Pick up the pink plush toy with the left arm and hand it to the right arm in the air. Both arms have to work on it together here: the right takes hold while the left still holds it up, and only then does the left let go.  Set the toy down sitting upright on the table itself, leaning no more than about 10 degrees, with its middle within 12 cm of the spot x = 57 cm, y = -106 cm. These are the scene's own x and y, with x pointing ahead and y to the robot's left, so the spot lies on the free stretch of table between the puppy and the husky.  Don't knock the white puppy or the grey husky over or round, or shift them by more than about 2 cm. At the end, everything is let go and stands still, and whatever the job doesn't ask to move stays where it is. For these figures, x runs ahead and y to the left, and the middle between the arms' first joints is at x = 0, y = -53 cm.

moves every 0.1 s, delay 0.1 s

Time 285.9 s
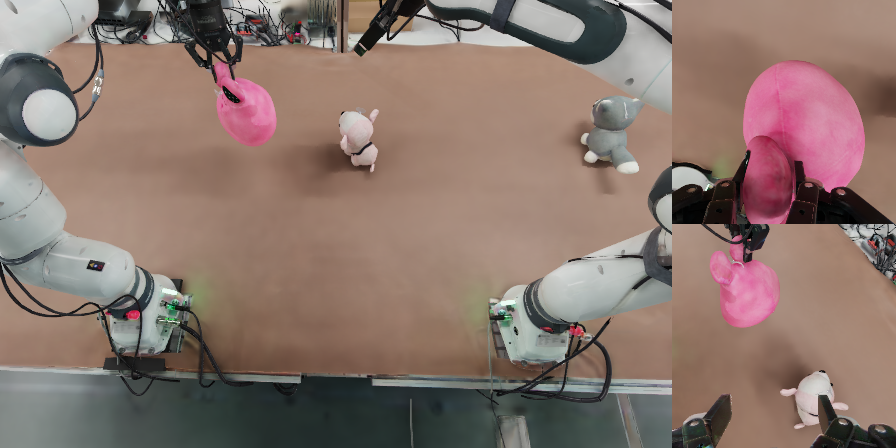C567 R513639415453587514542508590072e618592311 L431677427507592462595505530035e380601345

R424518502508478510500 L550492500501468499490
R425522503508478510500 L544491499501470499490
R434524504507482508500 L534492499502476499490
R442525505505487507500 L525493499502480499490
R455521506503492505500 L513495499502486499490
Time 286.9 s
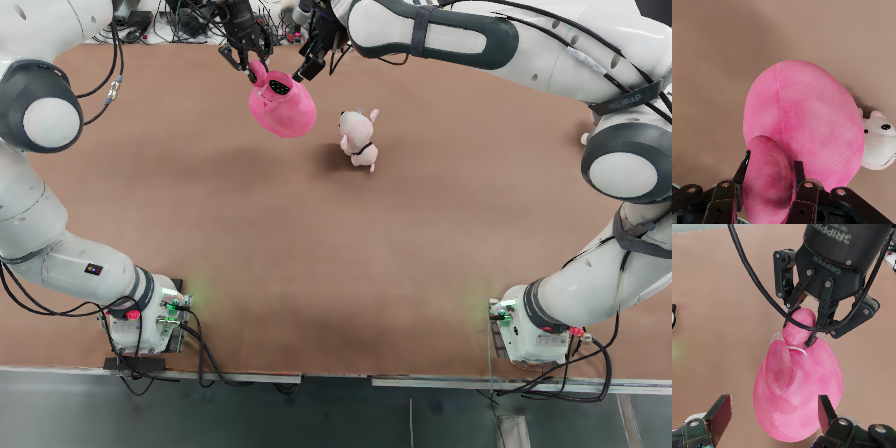C567 R478656416440579507513501599072e606601329 L452674426521592468576506565035e383601343

R497495502 L497500498501496499490
R498496502 L495500498
R498497501 L496500498
R498499501 L498500499
hold
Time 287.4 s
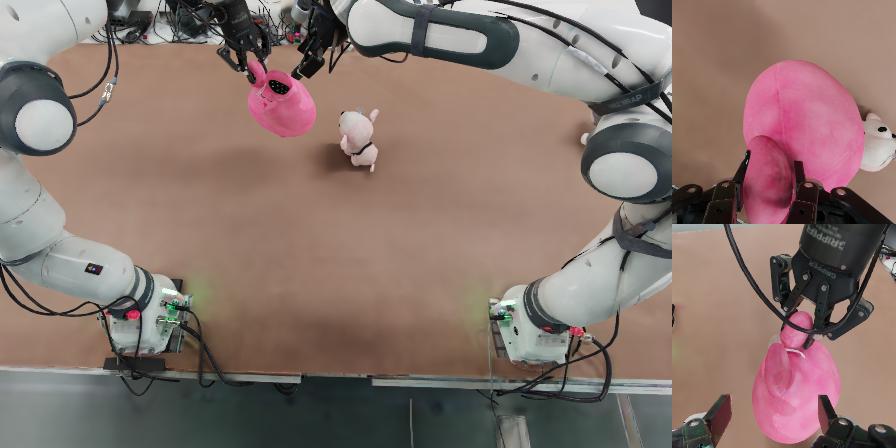C567 R477654416440579508512499599072e606601329 L451673425523593469573505568035e382600341

R499501502
R500501502 L502501502
L502500502
L502500502
L502500502
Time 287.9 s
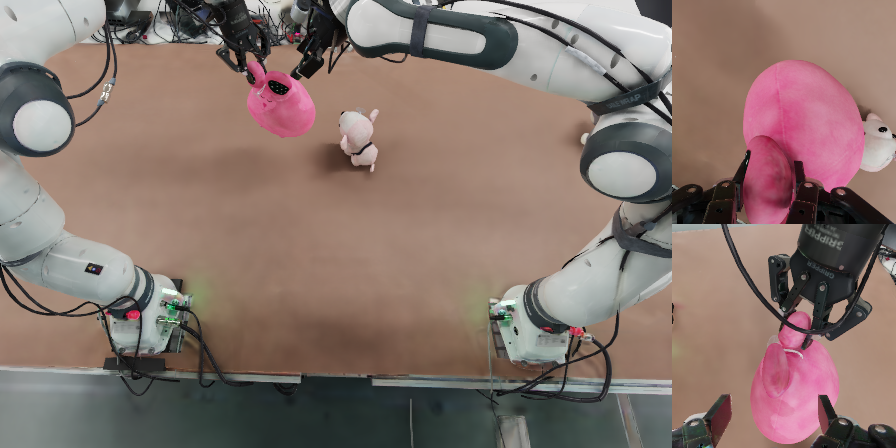C567 R477655417440579509512499599072e605601330 L451673425523593470573505568034e382599340

L501500502
L502500502
L502500502
L501500502
L502500502
L502500502
L501500502
L501500502
L501500502
L501501501
hold
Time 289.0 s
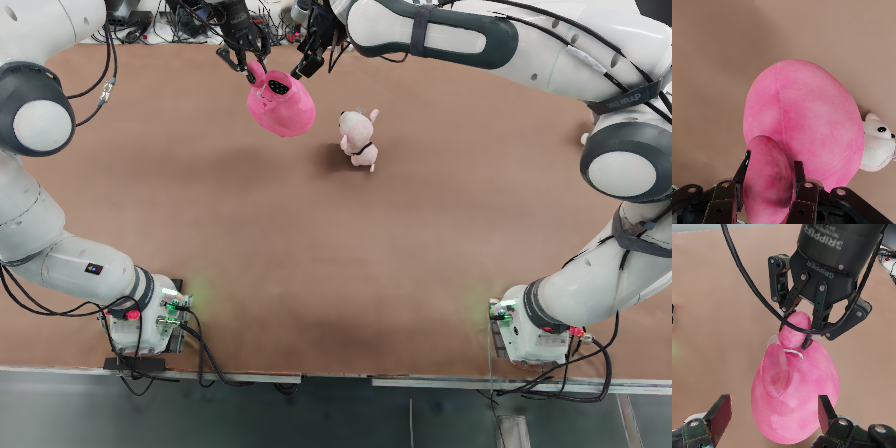C567 R477655417439579509512499599072e605601330 L451673425523593470573504568034e382599341

hold
hold
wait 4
R495506500500501501500
R490512500
R482521501500503502500
